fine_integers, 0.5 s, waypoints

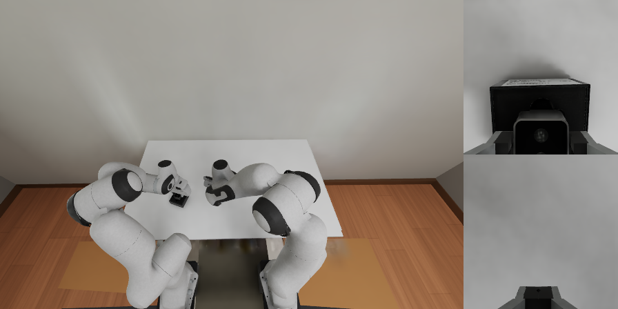R 407 47 153, -1 1 -100, -34 -94 -1, 0. L 439 324 66, -14 -7 -99, -33 -94 12, 42. Camera -104 16 1154, 62 -3 -78, -2 -100 2
40731,4703,15322,-30852,5456,143,4,43906,32372,6636,29936,-5204,-1984,4164

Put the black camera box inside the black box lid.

40773,4678,15281,-30877,5488,161,200,43386,31981,5840,30968,-5266,-32,3816
